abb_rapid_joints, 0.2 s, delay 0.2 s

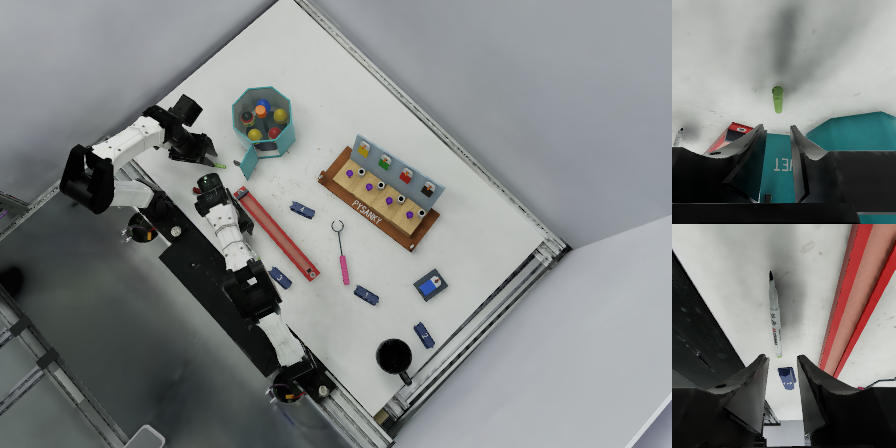R joints 72 128 107 -70 0 -11, 130 70 61, 1 0 -100, 99 -11 1, 28. L joints 14 74 40 -54 8 -109, 212 303 55, 7 -12 -99, 84 55 -1, 27. Camera 116 -321 1487, 15 16 -98, 72 -70 0
T_ROB_R: MoveAbsJ [71.7,128.1,107.4,-70.3,0.4,-11.2], vmax, fine, tool0;
T_ROB_R: g_MoveTo 28.3;
T_ROB_L: MoveAbsJ [14.3,73.8,39.7,-53.9,7.9,-109.3], vmax, fine, tool0;
T_ROB_L: g_MoveTo 27.1;

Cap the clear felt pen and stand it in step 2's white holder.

T_ROB_R: MoveAbsJ [73.1,129.5,109.0,-70.2,0.2,-12.1], vmax, fine, tool0;
T_ROB_R: g_MoveTo 27.4;
T_ROB_L: g_MoveTo 26.8;
